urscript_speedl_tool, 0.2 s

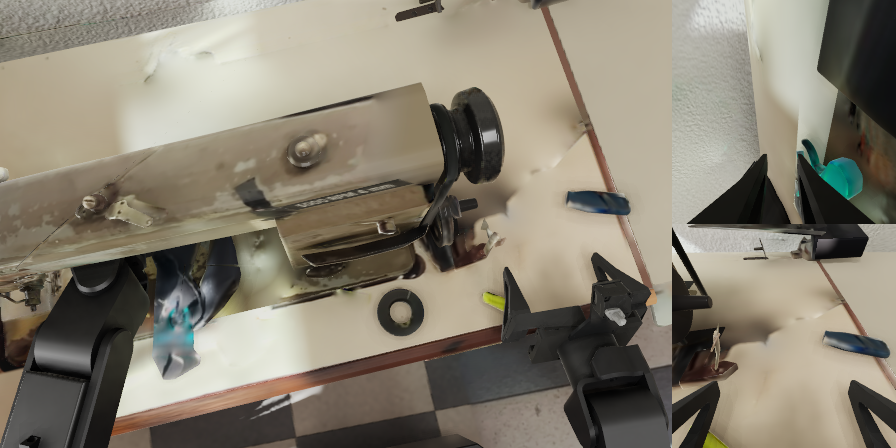R 244 638 113, -14 39 91, 99 -2 16, 99. L -269 642 223, -27 44 86, 10 90 -42, 23. Camera 677, 0 97 25, 100 0 0

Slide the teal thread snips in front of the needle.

speedl(in_tool([0.000, 0.000, 0.000, 0.00, 0.00, 0.00]), a=5) # right
rq_move(2) # right
speedl(in_tool([0.002, 0.009, 0.008, 0.00, 0.00, 0.00]), a=5) # left
rq_move(195) # left
